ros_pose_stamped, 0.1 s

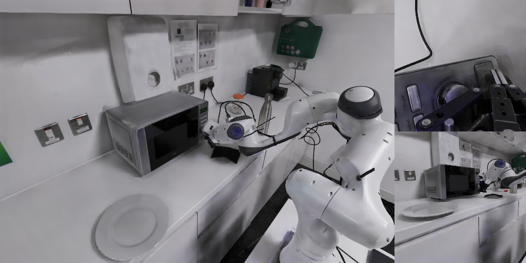R 621 -172 47, 76 -34 -56, -51 23 -83, 0. Camera 17 523 626, 60 -62 -51, -72 -70 0
pose: {position: {x: 0.6212, y: -0.1722, z: 0.0469}, orientation: {x: -0.478, y: 0.742, z: -0.396, w: 0.255}}
gripper: {position: 0.0000}

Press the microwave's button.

pose: {position: {x: 0.6280, y: -0.1704, z: 0.0470}, orientation: {x: -0.488, y: 0.732, z: -0.395, w: 0.265}}
gripper: {position: 0.0001}
